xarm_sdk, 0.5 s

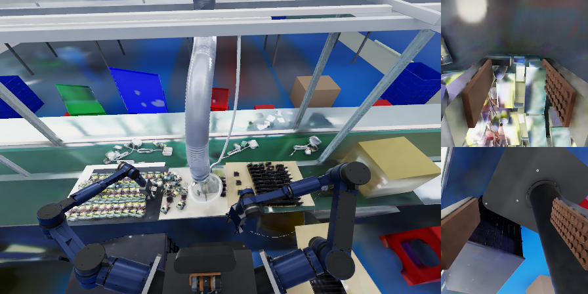R 207 -104 179, -10 16 -98, -86 -51 1, 60. L 487 431 36, 9 0 -100, -100 3 -9, 42. Camera -82 -44 1189, 65 -1 -76, -4 -100 -2
right.set_servo_cartesian([207.5, -103.6, 179.0, 179.6, 11.0, -59.5])
right.set_gripper_position(675)
left.set_servo_cartesian([486.8, 430.8, 36.3, -174.8, 0.0, -91.9])
left.set_gripper_position(473)

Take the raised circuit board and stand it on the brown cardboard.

right.set_servo_cartesian([209.7, -102.3, 179.2, 179.8, 11.0, -59.4])
right.set_gripper_position(689)
left.set_servo_cartesian([486.1, 428.7, 47.7, -174.7, -0.1, -92.0])
left.set_gripper_position(407)
